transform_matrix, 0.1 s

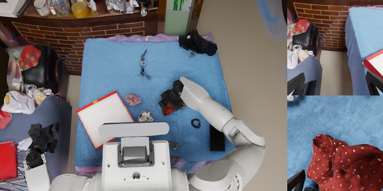R 510 -184 24, -18 24 -95, 81 59 0, 89. L 382 481 160, 93 0 -37, 0 -100 0, 89. Camera -35 -30 1343, 43 0 -90, -5 -100 -2
right matrix: -0.560 0.809 -0.179 0.510 0.771 0.588 0.244 -0.184 0.303 -0.001 -0.953 0.024; gripper: 0.089
left matrix: 0.374 -0.004 0.927 0.382 0.000 -1.000 -0.004 0.481 0.927 0.002 -0.374 0.160; gripper: 0.089

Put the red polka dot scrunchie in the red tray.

right matrix: -0.567 0.803 -0.182 0.508 0.763 0.596 0.250 -0.182 0.309 0.003 -0.951 0.017; gripper: 0.085
left matrix: 0.375 -0.004 0.927 0.381 0.001 -1.000 -0.005 0.481 0.927 0.003 -0.375 0.160
